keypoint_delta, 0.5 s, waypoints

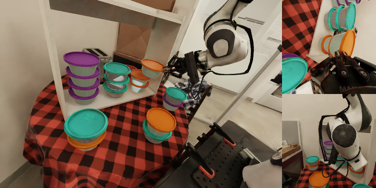R 188 231 617, -69 60 41, -52 -80 30, 11. Camera 494, 13 56 82, 97 -24 0

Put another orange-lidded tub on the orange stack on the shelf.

R448519557504497512516515509
